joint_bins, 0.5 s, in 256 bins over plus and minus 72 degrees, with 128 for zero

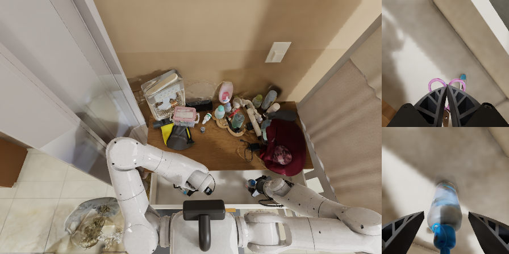R joints -85 24 30 -133 -114 -16 -1, 217 -310 -110, 25 23 -94, -66 75 0, 62. L joints -33 -75 30 -133 -64 48 -29, 193 12 -7, 1 -1 -100, -77 64 -1, 9. Camera 48 26 1031, 43 2 -90, 0 -100 -2

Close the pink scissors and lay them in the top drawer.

141 156 132 114 141 129 113 177 144 115 145 136 128 123 151 0
